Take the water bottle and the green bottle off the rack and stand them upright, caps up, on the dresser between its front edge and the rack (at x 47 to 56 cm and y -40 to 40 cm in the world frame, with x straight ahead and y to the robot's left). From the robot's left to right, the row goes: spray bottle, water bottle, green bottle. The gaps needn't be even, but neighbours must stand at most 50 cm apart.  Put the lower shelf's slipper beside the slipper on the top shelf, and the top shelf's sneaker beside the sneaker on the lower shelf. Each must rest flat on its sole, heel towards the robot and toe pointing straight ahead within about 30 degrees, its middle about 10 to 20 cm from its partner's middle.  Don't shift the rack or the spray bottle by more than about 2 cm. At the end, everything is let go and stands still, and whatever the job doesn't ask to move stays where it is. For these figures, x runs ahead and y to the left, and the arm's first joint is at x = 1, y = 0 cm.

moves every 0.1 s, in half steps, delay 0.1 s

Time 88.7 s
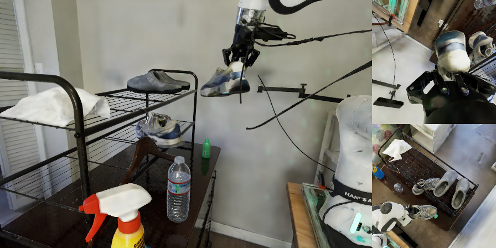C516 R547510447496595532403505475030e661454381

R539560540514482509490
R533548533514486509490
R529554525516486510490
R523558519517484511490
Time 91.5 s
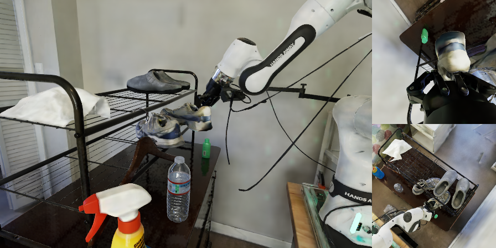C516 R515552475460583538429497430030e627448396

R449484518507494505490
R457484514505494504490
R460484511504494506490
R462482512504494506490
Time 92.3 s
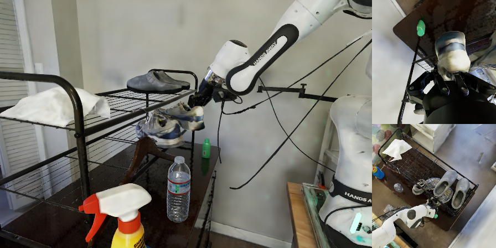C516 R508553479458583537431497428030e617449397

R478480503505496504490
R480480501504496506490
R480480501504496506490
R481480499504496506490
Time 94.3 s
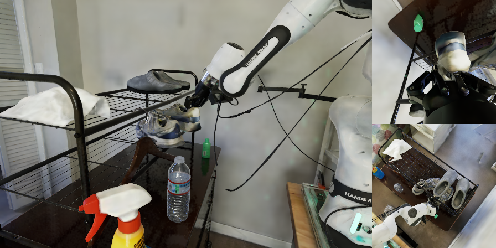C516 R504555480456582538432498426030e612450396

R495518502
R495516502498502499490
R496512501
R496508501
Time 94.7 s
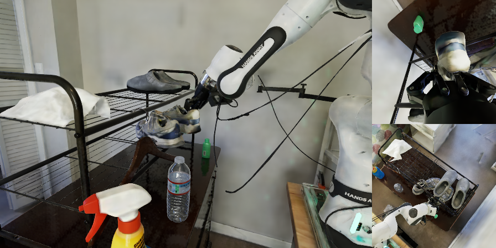C516 R504557480457582538432498427030e609451396

R494504498
R494502498
R494500498500500500514
R496500499500500500509
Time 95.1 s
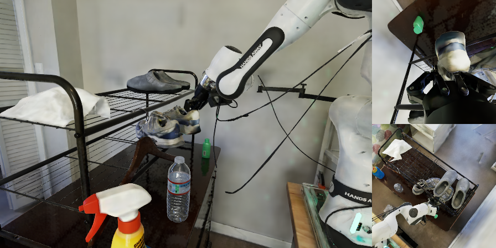C516 R504558480457582538432498427030e608451396

R498500499500500500509
R504506499
R510512497
R511512498
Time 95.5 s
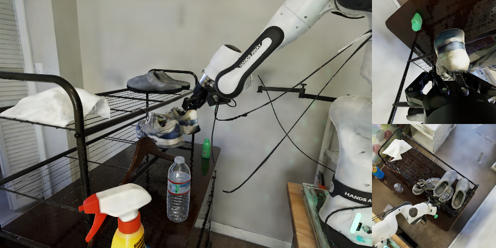C516 R502556480456581538432498426039e608451396

R510512497
R508510496
R506508496
R506506496
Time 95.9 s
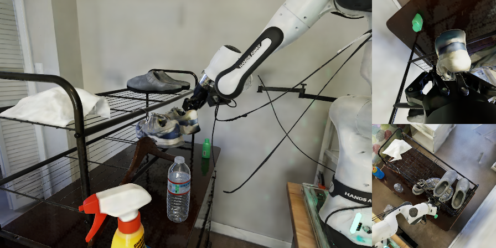C516 R503557481457582538432498427039e608451396

R506506496
R506506496
R506506496
R506506496
R506506496
R503504497
hold
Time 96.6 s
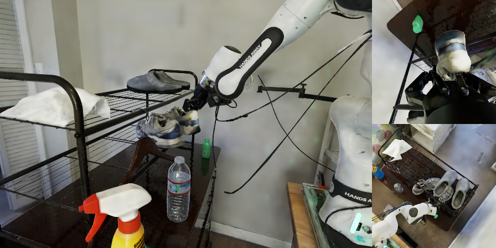C516 R503558480457582538432498427039e608451396

hold
R500496500
R498496499
R498496499
R498496499
R498496499
R498496499
R498496499
R500496500
R500496500
R498496499
R498496499
R507482494
R513468488
R523452483
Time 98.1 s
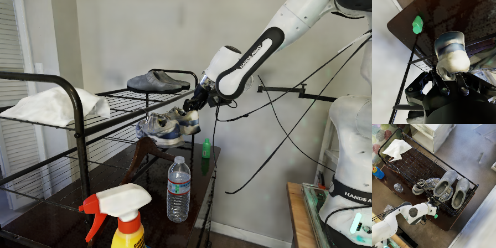C516 R503557480457582538432499426039e609451396

R533442480
R538436478
R537434475
R536436471
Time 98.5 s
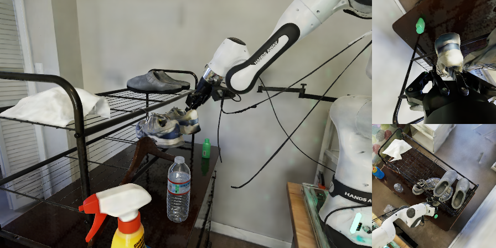C516 R507550477458582538433500426039e620449397

R535438468
R544440467497502501518
R555442467497502501518
R565442466499504502535
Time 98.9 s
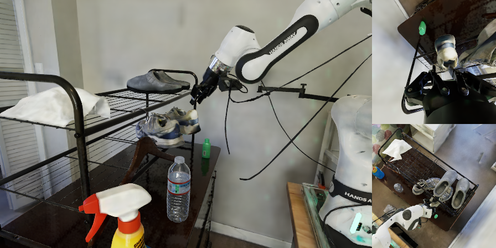C516 R512540473458583537433499426046e633449396

R574444467499504502527
R563456472499504502525
R549468475499502502517
R530486483499502502509
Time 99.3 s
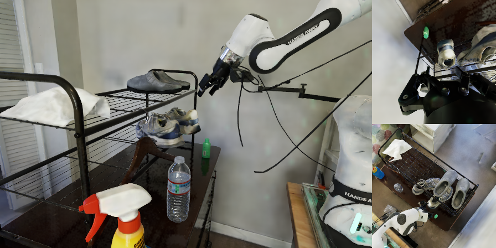C516 R521532470458583537433499426080e647450393

R514498490
R505506498
R501508503
R499506504
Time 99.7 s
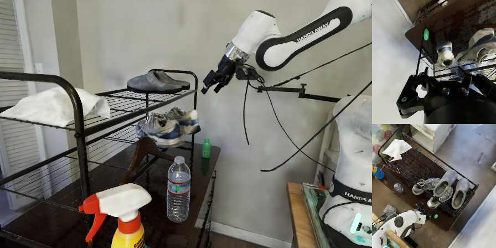C516 R524530467457582537433498426084e653452392

R498504506
R498504506
R498502506
R496502505
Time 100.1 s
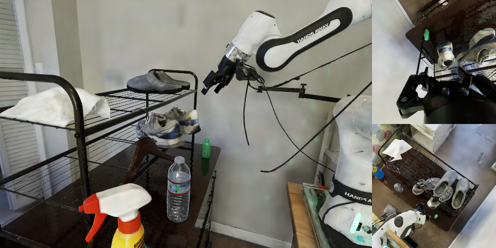C516 R524531468457582537432498426084e653452392

R497500503
R497498503
R497496503
R496496505
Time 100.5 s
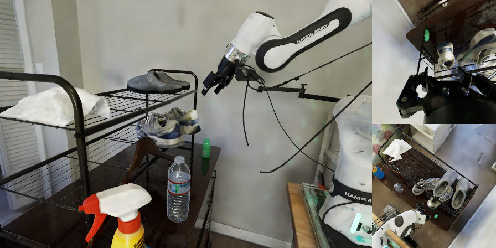C516 R524531468458583537432498427084e652452392

R496496505
R497496503
R497498503
hold
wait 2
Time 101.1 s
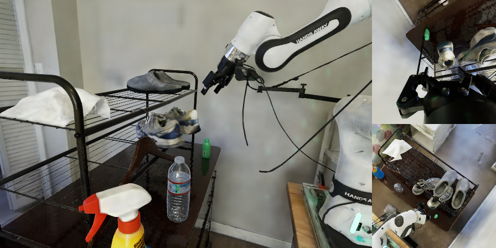C516 R524531468458582538432498427084e652452392

hold
hold
hold
hold
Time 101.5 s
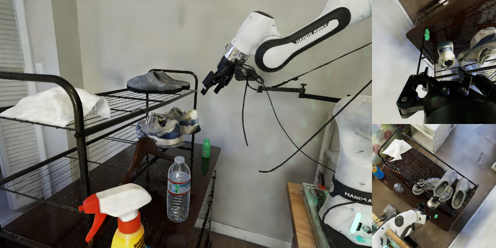C516 R524531468458582538432499427084e652451392

hold
hold
hold
hold
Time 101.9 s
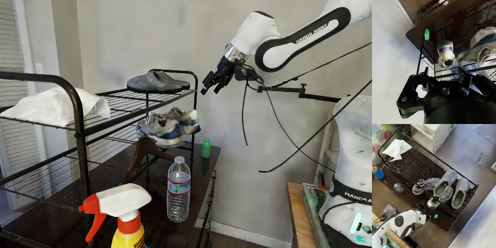C516 R524531468458582538432498427084e652451392

hold
hold
hold
hold
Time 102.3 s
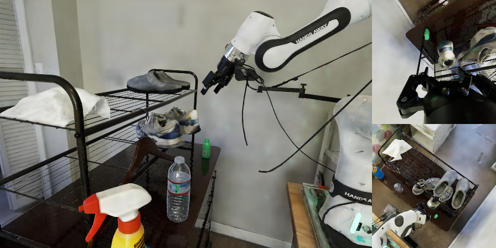C516 R524531468458582538432498427084e652451392

done
